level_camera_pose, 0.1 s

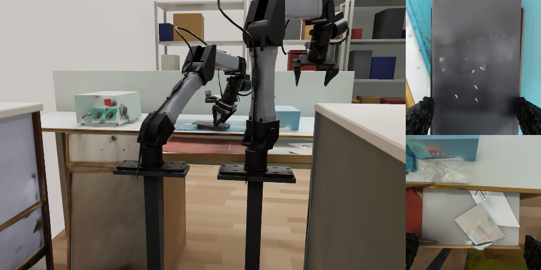R 374 45 1062, 4 88 48, 99 2 -12, 94. L 72 219 1267, -33 93 16, 42 -1 91, 76. Camera 300, 0 21 98, 100 0 0
R594511515504588548599502488094 L518555567467593516542499591076

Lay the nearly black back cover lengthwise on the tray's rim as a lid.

L518555567468593516542499591072
